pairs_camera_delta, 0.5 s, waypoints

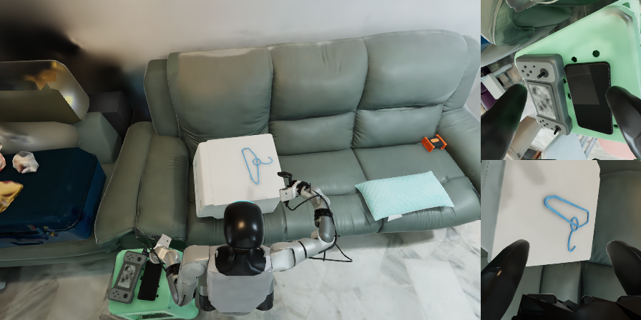R 179 100 1173, -63 -19 75, -18 -91 -38, 77. L -386 426 1162, -46 34 82, 81 54 23, 77. Camera 1904, -2 -51 -86

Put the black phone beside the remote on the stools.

R: position x=+0 y=+0 z=+0 grip=+1 | L: position x=-2 y=-8 z=+0 rotation rx=+0.4 ry=+1.3 rz=+1.7 grip=+1
